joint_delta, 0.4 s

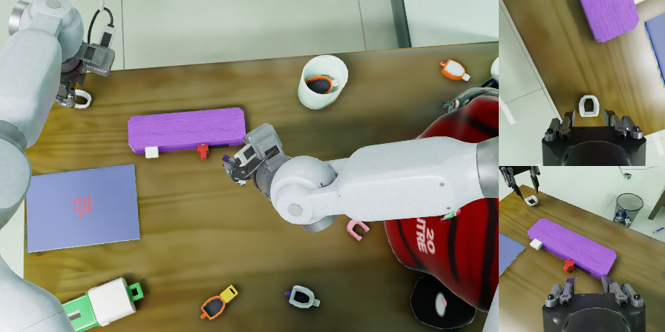R joints -143 -64 88 111 126 -8 41, 491 35 79, 51 30 -81, 51 -86 1, 45. L joints -37 -65 112 -47 -29 -7 58, 647 339 36, 5 12 -99, -94 35 0, 49. Camera 121 43 1229, 28 -2 -96, -9 -100 0

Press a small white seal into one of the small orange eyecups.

R610621468468475296344502 L522494501512502498487501
